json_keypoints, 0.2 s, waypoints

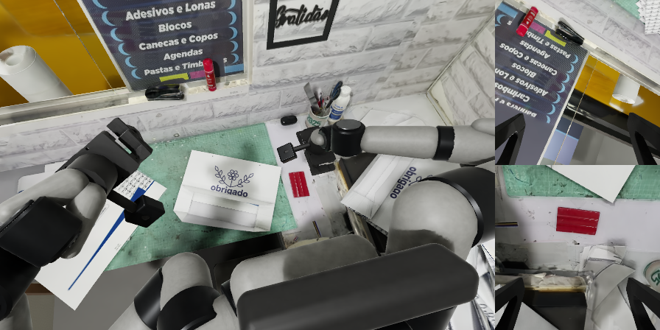R 322 -186 253, 5 0 -100, 100 2 5, 89. L 282 244 569, 77 -3 -64, -29 87 -39, 89. Camera 23 81 953, 42 -10 -90, -24 -97 0
{"right": {"points": [315.6, -185.6, 373.3, 267.1, -186.6, 250.7, 376.3, -184.4, 256.2]}, "left": {"points": [189.6, 247.2, 645.9, 266.0, 291.3, 548.1, 298.0, 196.4, 590.8]}}

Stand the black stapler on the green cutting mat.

{"right": {"points": [328.7, -177.0, 351.7, 288.1, -183.6, 226.5, 395.6, -168.1, 238.5]}}
